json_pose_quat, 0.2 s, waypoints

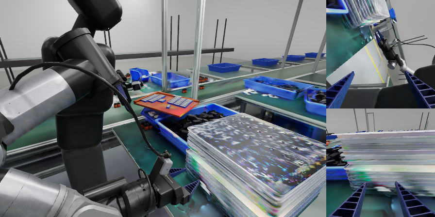R 213 -390 140, 100 5 -8, 5 -100 0, 61. L 173 -1 256, 1 -96 -27, -35 -25 90, 103. Camera -85 -690 556, 50 77 -40, 84 -54 0
{"right": {"position": [0.213, -0.390, 0.140], "rotation": [0.018, -0.733, -0.018, -0.680], "gripper": 0.061}, "left": {"position": [0.173, -0.001, 0.256], "rotation": [0.596, 0.784, -0.136, 0.112], "gripper": 0.103}}

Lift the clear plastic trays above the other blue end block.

{"right": {"position": [0.213, -0.401, 0.137], "rotation": [0.007, -0.731, -0.006, -0.683], "gripper": 0.062}, "left": {"rotation": [0.596, 0.784, -0.135, 0.112]}}
